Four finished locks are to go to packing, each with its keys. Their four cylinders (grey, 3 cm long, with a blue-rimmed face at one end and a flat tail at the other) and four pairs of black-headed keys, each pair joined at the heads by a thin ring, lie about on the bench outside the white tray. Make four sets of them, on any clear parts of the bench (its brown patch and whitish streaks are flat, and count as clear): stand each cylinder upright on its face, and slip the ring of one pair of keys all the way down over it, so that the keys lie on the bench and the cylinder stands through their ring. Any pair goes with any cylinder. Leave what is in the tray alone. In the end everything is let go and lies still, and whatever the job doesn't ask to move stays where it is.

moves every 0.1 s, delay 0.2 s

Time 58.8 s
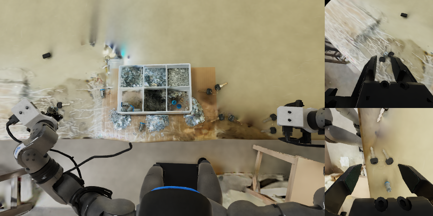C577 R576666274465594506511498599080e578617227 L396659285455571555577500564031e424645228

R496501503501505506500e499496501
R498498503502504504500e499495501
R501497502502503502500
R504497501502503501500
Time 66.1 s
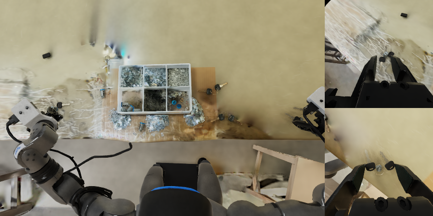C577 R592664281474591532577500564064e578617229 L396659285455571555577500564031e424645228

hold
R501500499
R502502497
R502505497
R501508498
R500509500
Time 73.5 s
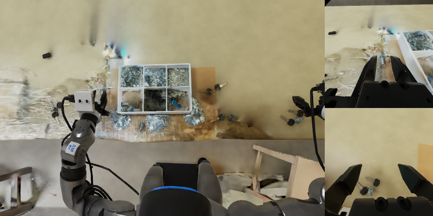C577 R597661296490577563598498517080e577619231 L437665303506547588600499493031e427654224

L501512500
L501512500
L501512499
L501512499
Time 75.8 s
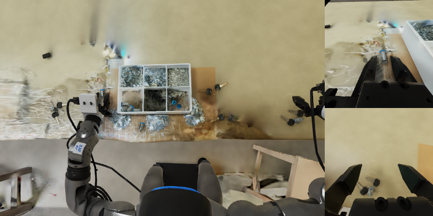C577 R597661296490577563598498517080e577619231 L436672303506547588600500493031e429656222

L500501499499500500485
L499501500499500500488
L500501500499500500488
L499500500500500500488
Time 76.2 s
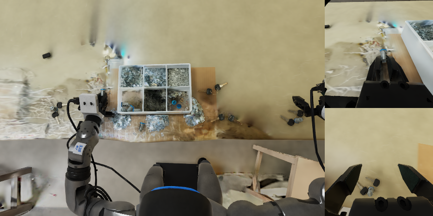C577 R597661296490577563598498517080e577619231 L437672303507547588600499493013e429656222

hold
hold
hold
hold
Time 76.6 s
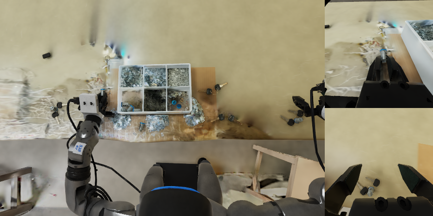C577 R597661296490577563598498517080e577619231 L437672303507547588600499492013e429656222

L497491499
L495481499
L494472500
L495463503504500499490
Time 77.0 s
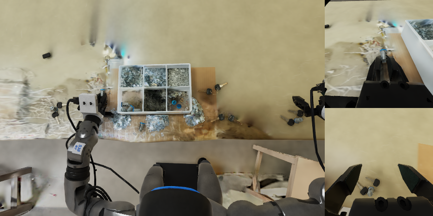C577 R597661296490577563598498517080e577619231 L436672302507549587600500492013e428655222

L504464504502507499490
L512469503498514500490
L517474502496519500490
L520479501494521500490
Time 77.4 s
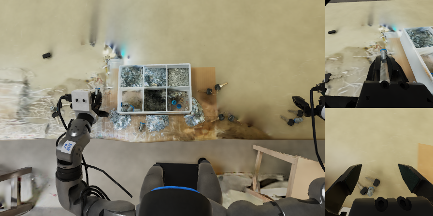C577 R597661296490577563598498517080e577619231 L435663302510552585599500488013e425650225

L522480500494521501490
L522480500494520501490
L521484500494520503490
L520486500494520504490
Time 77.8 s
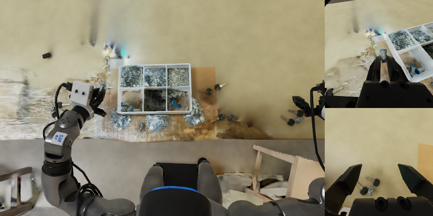C577 R597661296490577563598498517080e577619231 L442656302530559575593499463013e423639230

L519490499494519505490
L518494499494519506490
L517497499494519506490
L517498500495520507490
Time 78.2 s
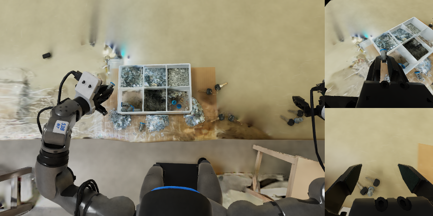C577 R597661296490577563598498517080e577619231 L450651301545567559580498440013e424631236

L518499501495521507490
L519499501496521508490
L518498501497520509490
L518497500498520510490
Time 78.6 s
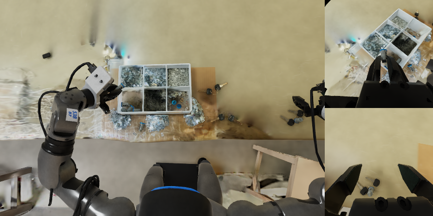C577 R597661296490577563598498517080e577619231 L457650300553575541563497423013e427626242

L519496500499521510490
L519496501499521510490
L519495501499521510490
L519494501500521510490
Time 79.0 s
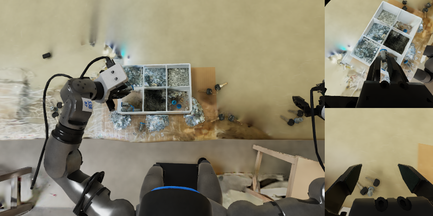C577 R597661296490577563598498517080e577619231 L464651299552582523543498410013e432624248

L519494501501521510490
L519494501502521511490
L519493501503522511490e519482511
L519493502503522511490e520481510
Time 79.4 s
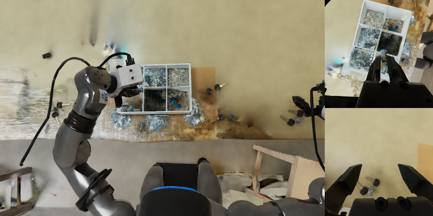C577 R597661296490577563598498517080e577619231 L471651298546588507520498402013e438621253

L521495500502522510490
L522496499502521510490
L521493500504521511490
L520492502506521511490
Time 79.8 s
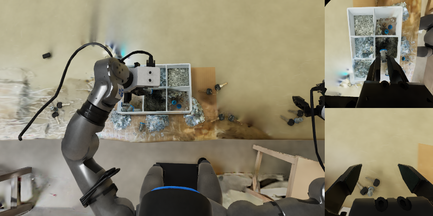C577 R597661296490577563598498517080e577619231 L478651297535594497495499400013e445617257

L520492502507521511490e522483504
L520491502508521510490e523482502
L522493500507521510490
L523495500506521510490
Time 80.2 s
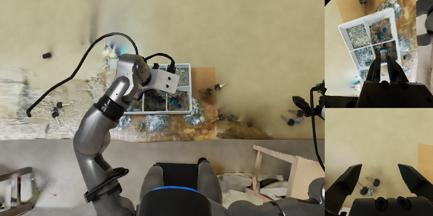C577 R597661296490577563598498517080e577619231 L485651297520598494472500404013e453614260

L524493501508521509490
L523491503509520509490
L523491503510521509490e525486497
L524491503511521509490e526485495
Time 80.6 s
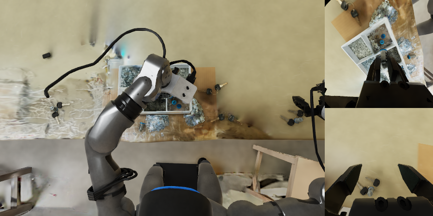C577 R597661296490577563598498517080e577619231 L493651296508600495450500414013e461611261

L524492501510521508490
L526494501509520508490
L527492502511520507490
L527491504512520507490
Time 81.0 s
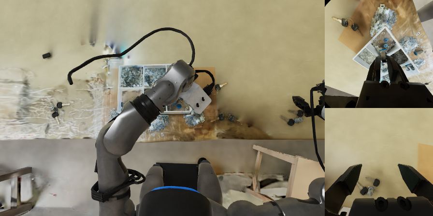C577 R597661296490577563598498517080e577619231 L501651295496600504430500429013e470609260

L527491503513521506490
L528491503513521506490e524491490
L528496503513521506490e523492490
L529503501511521505490
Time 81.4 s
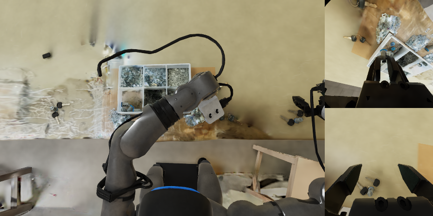C577 R597661296490577563598498517080e577619231 L511651294490598517415501448013e478609259

L529510502511520504490
L530512503513520504490
L530515504513520504490
L528514504512519503490
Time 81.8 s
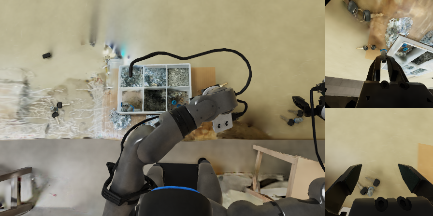C577 R597661296490577563598498517080e577619231 L522655293491595530404500470013e485609256

L519507505510513502490
L514506505508510501490
L511507505507509501490
L511508504507509501490
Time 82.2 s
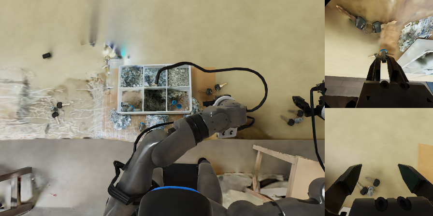C577 R597661296490577563598498517080e577619231 L530662292495591541401500489013e491613254

L509504505507508501490
L507503504506507501490
L505499503505505501490
L504499503503503501490
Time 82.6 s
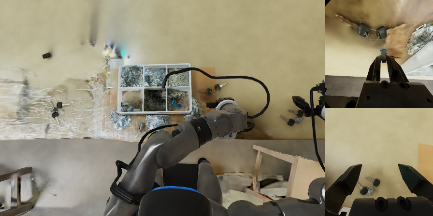C577 R597661296490577563598498517080e577619231 L534667292499589545400500498013e493616254

L505500503503502501490
L506500504
L504499505503501500490
L502501504
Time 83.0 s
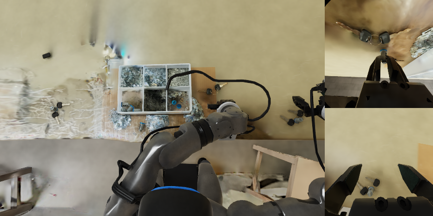C577 R597661296490577563598498517080e577619231 L535669292500588547400499500013e494617253

L500500502
hold
hold
hold
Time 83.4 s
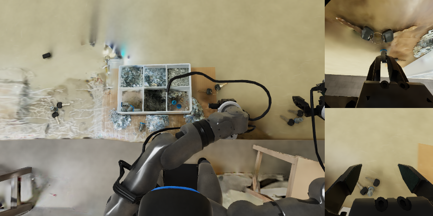C577 R597661296490577563598498517080e577619231 L536669293501588548400501500013e494618253

hold
R500500500500500500460 L500500500501502502522
R500500500500500500460 L500500500500502502522
R500500500500500500472 L500496501501502502516
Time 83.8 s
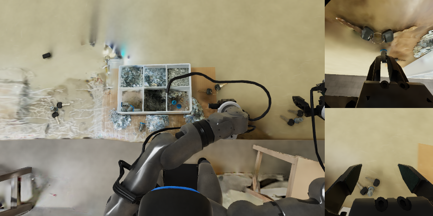C577 R597661296490577563598498517073e577619231 L536670292500588548400501500016e494618253

R500500500500500500491 L501492502
R487498501498493500500 L500483502
R473496502496485499500 L499474502
R464497501494480498500 L498469500
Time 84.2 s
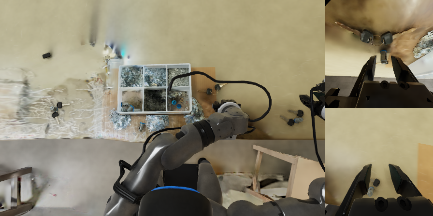C577 R597661296490577563598498518038e577618231 L536669292500588548400499502034e494618253

R462498500493479497500 L499469498
R462499500492479497500 L488472498497498499500
R462499501492479496500 L478475498495495499500
R463500500493479495500 L469480498494494499500
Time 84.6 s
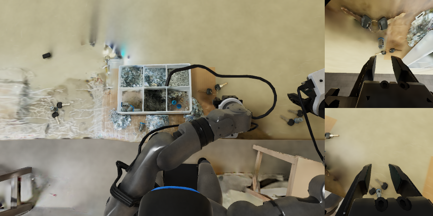C577 R585658297478580555592498539037e576617233 L534660293499587549400499501034e492612253

R464499500493479495500 L469485496494495499500
R463499500494479495500 L467489496495495499500
R463498501494479495500 L467493496495495499500
R464498500495480494500 L467496497495495499500
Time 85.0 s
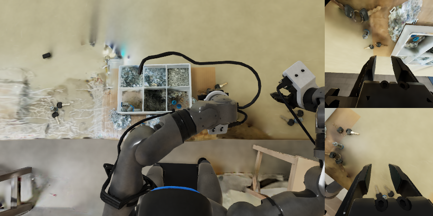C577 R572657299469585542579498562037e574616237 L522654294496590543400499492034e482605255

R463498501495479494500 L466497498495494499500
R464498501495479494500 L465497498495494499500
R464498501496479494500 L465497498495494499500
R465497502497479493500 L466497498495495498500
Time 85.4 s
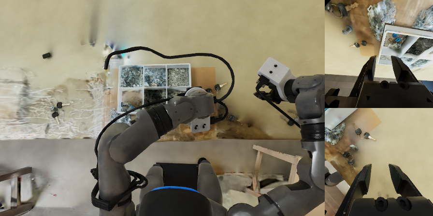C577 R558656299465589528560499580037e571615243 L508653295493593536401499484034e471602257

R465496502497480493500 L466497498495495498500
R465501502498479493500 L466497498495495498500
R467505502498480493500 L466498498494495499500
R467511503499480493500 L466499498494495498500
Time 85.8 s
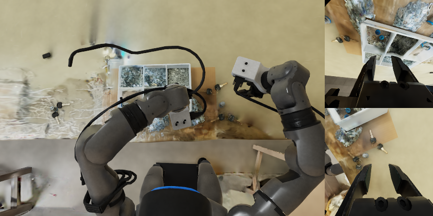C577 R545655300465593515537499593037e564615250 L494652295492595530403500474034e460601256

R468513504500481493500 L466498499495495498500
R474517503500483494500 L468497500496495498500
R479516503501485495500 L474498500496497498500
R484515503501488496500 L480498500497498498500
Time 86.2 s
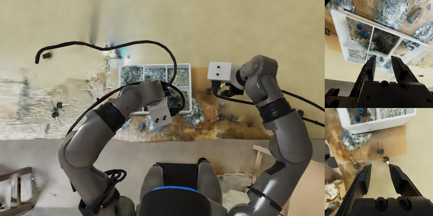C577 R533660301470595505514500599037e557616255 L480653295491597522406499466034e451602254

R491510502501492497500 L490497500
R495508501501496498500 L492496500499499498500
R497506501 L492496500499499498500
R496506500 L492496501499498498500
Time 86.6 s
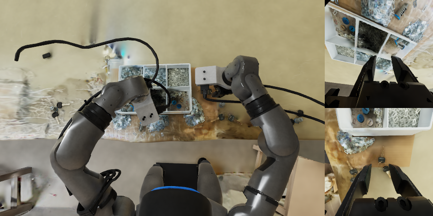C577 R528664301473596501502499600037e553618258 L472653295491598518407498463034e447603253

R496505500e496496501 L494497501
R496505500e497495501 L495497501499499498500
R495504499 L495496501
R496503501 L496496501500499498500
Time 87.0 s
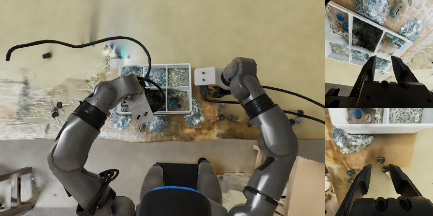C577 R528666302475597501501499600037e553619258 L468653295491598516408498460034e445604252

R495501501 L496496501
R495500501 L499497500
R496500500 L502496501
R496500500 L503496501
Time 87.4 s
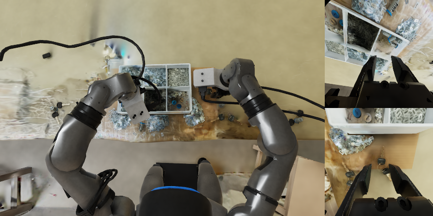C577 R527668302475597501501499600037e552618258 L465653296491599515409498459034e444604252

R497499500 L503496501
R497499500 L504496501
R497499500 L504496501
L504497501
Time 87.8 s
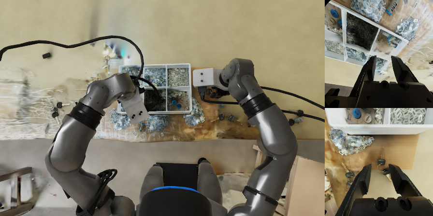C577 R527668302475597501501499600037e552618258 L465653296491599515409498459034e444604252

L503497501
L503497501
L502498500
hold
hold
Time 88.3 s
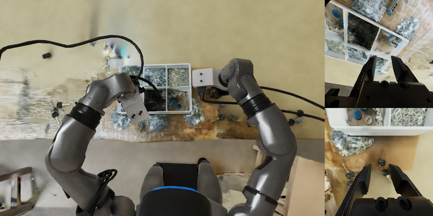C577 R526668302474597501500499600037e552618258 L465653296492599515409499459034e444604252

hold
hold
R500505500
R500508501
R501511501
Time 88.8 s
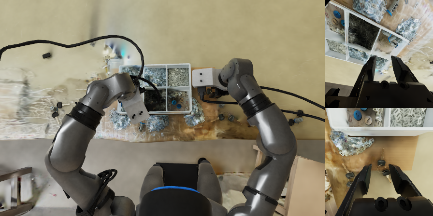C577 R526668302474597501500499600037e552618258 L466653296492599515409499459034e444604252

R502512500
R503511500
R503511500
R503511501
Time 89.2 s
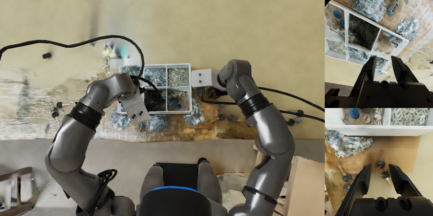C577 R526670302474596502500498600037e551620259 L466653296492599515409499459034e444604252

R502508500
R503505500
R503504499
R503503499
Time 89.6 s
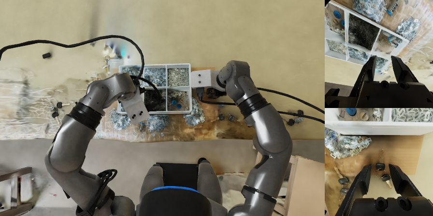C577 R526672303473596502500498600037e551621259 L466653296492599515409499459034e444604252

R503504499
R503504499
R502502499
R501501499
hold
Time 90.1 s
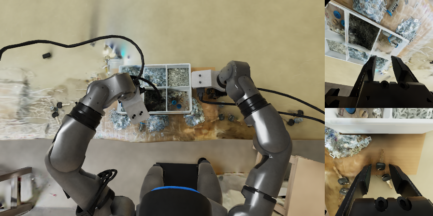C577 R526673303473596501500499600037e551621259 L466653296492599515409499459034e444604252

hold
R502501500500500500463
R502501500499500500463
R501501499499500500479
R501501500500500500481
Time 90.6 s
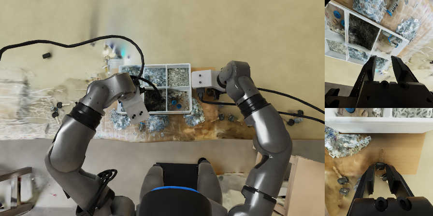C577 R526673303474596502500498600021e551621259 L466653296492599515409499459034e444604252

R500501499500500500481
R501501499500500500481
hold
hold
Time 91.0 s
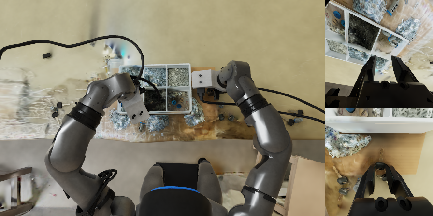C577 R526673303474596502500498600020e551621259 L466653296492599515409499459034e444604252

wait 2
R501491499
R501481499
R500472499
R497466501
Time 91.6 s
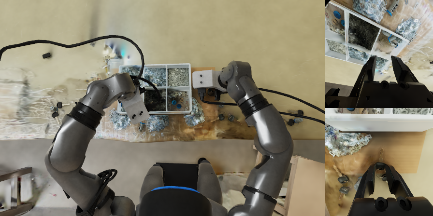C577 R527672302474597501501499600020e551621259 L466653296492599515409499459034e444604252

R497467499501501500490
R497468497502503500490
R500478490502506500490
R501488484502508500490
